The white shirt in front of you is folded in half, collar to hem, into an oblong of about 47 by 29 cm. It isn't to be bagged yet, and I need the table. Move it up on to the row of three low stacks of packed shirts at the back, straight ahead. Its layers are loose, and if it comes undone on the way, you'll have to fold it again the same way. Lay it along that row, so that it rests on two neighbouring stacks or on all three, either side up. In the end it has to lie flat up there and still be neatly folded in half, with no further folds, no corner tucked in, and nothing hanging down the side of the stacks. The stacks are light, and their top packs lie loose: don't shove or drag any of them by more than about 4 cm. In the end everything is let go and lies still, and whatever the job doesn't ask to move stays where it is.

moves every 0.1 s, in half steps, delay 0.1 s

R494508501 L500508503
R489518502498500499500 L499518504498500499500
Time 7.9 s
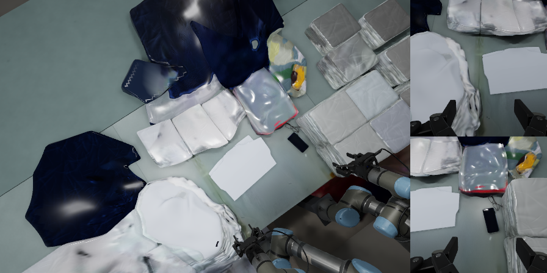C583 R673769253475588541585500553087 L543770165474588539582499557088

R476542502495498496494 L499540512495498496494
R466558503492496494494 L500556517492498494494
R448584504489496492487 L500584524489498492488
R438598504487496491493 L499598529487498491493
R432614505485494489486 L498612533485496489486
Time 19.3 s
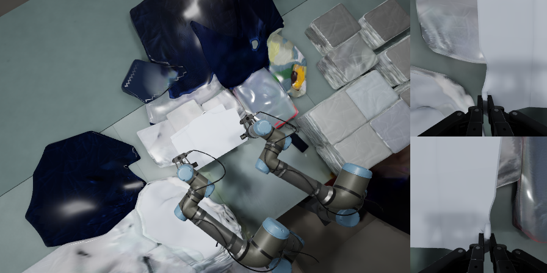C583 R562818295496600506587500549011 L470818242497600506587500549009

R419528555 L409530568502504501491
R430538548502504501490 L421540559500504500491
R449554532 L445558539
R461562526 L455570532502504501491
R481572513 L474586516
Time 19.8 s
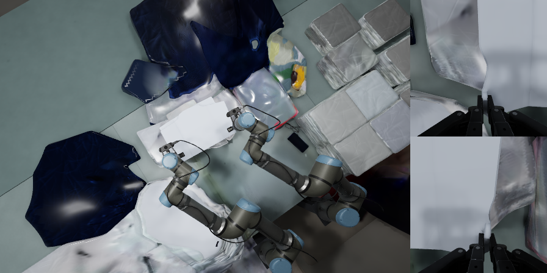C583 R546825306496600508589500546011 L452825256496600507589500546009

R490576507 L484582508
R500574500 L494578501
R502564501 L500570497
R503552500 L497548500
R502544501 L501546498
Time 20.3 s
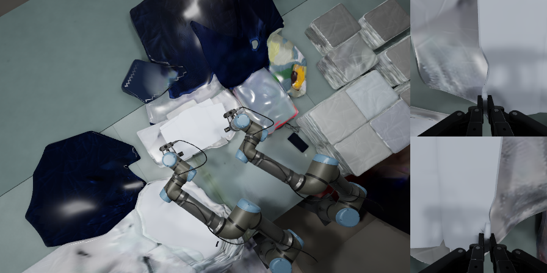C583 R544842307496600507589500546011 L449843258496600508589500546009

R501532498 L500530500
R500526500 L498524499
R501520498 L498514499
R498512499 L498512499
R500510497 L500504500
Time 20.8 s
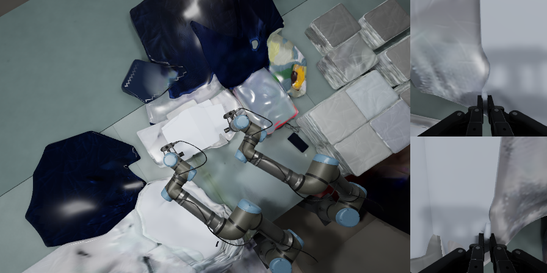C583 R544848307496600508589500546011 L449850257496600508589500546009

R500508497
R501504498
hold
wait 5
L498500499
R502500501501502498514 L498500499500500500514
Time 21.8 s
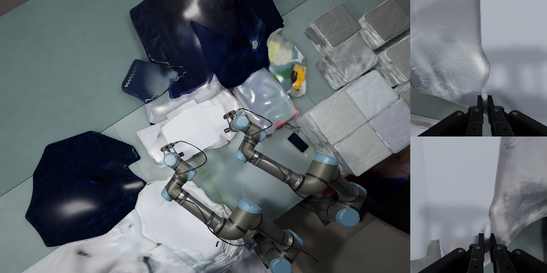C583 R545848307496600507589500546011 L449851257496600508589500545009

R502500501501502498510 L498500499500500500513
R503494502503502500525 L498494496500498500527
R502488501502500501516 L496490495500498500518
R507466497502500501519 L497468490500500500520
R508446496500500500508 L497452490500500500508
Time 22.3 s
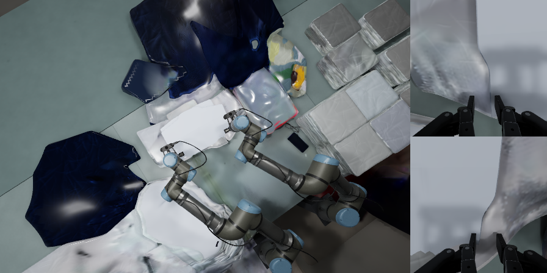C583 R545848307496600508589500545035 L449849257496600508589500546036

R515420493505500504509 L498428482504500501508
R520410490508500506500 L498416476508500503500
R531394485516500509500 L497400463515500506500
R534386480520500510500 L495394459519500511500
R538382478522500511500 L496388455522498511500
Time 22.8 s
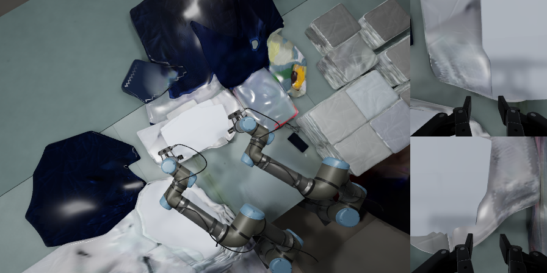C583 R550831305493599514589500545045 L448832252493599514589500546045

R538380478523500512500 L496386455522500511500
R538384478522500511500 L496390455522500511500
R538388478522500511500 L496394455522500511500
R529414484516500509500 L496420468516500509500
R520438490513502507500 L498444476511500505500
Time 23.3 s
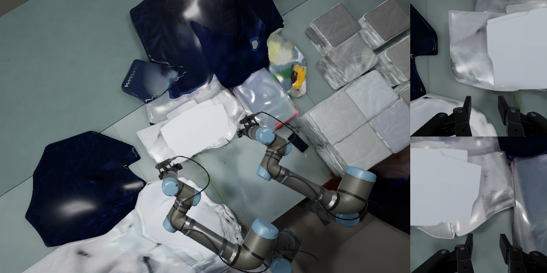C583 R558807300485594530589499546045 L447808242485594530589500546045

R508470496508502503500 L500476490
R504484498 L499490494
R500494500
R500494500
R500494500
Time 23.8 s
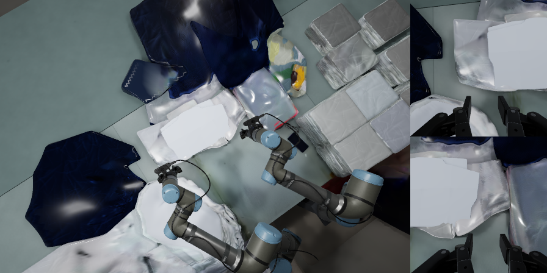C583 R560802299484593534589499545045 L447802240483593533589500546045

R500494500
R500496500
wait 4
L507504507
L513508517
L527520537502498501505
L538528550503498502505
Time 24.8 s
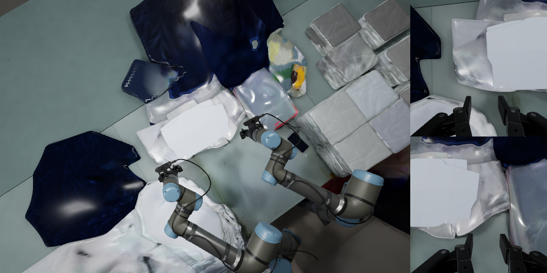C583 R560801299484593534589499545045 L448804242483593533589500546045

L558542574506498502510
L567544585508498503505
L576548600508498503511
L578554601505498504506
L578556603505498504511
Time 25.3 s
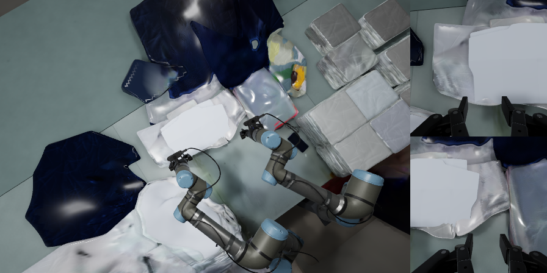C583 R560801299484593534589499545045 L461813259480591537588500547058

L579558602505498504505
L578558601508498503511
L579558602506498502506
L574560598506498502510
L571560593505498504505
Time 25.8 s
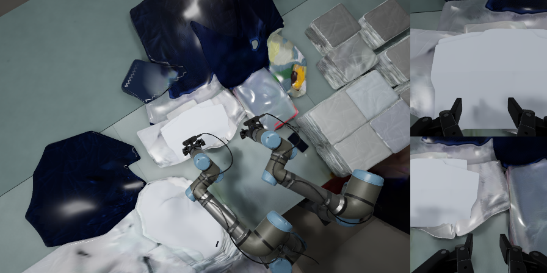C583 R560801299484593534589499545045 L479826282478588541587500549072

L556562575505498504507
L546562563
L528558540
L518550526502500501500
L509536509
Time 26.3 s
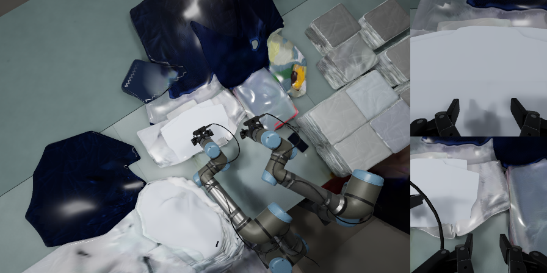C583 R560801299484593534589499545045 L490839297476587543587500549079

L505528504
L502512501
L500506500
hold
hold
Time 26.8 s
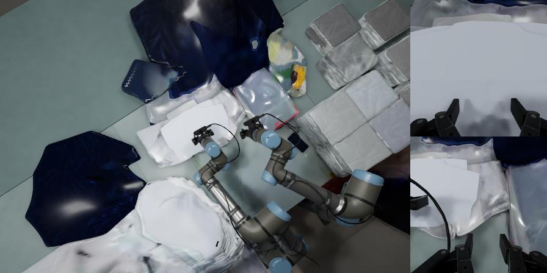C583 R560801299484593534589499545045 L490843298475587543587500549079

L501504498
L501506498
L500506500
L500504500
L500504500
L500504500
L500504500
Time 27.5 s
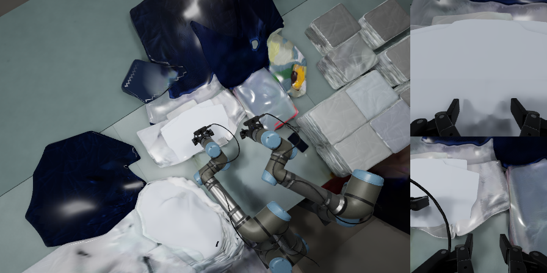C583 R560801299484593534589499545045 L490844298475587543587500549079

L500506500
L500508500
L500508500
L500506500
L501506498
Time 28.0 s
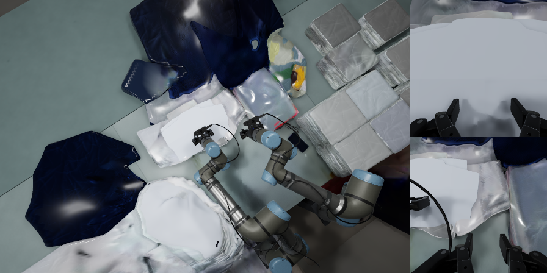C583 R560801299484593534589499545045 L490845298475587543587500549079

L501508498
L500508500
L500504500
L500506500
hold
